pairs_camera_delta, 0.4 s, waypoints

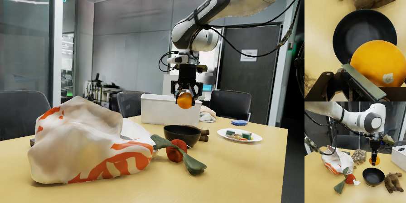R 144 10 893, -6 99 13, 86 11 -50, 71. Camera 296, 8 -99 -12

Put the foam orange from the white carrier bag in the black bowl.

position x=+2 y=+52 z=+35 rotation rx=-0.5 ry=-4.3 rz=+0.6 grip=-41
